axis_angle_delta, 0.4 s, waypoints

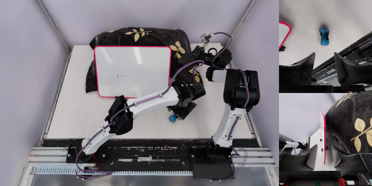R 452 -180 210, 31 95 8, 76 -20 -62, 45. L 196 -144 91, 18 -17 -97, -71 -70 -1, 56. Camera -111 13 855, 49 3 -87, 1 -100 -3

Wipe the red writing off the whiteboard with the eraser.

done
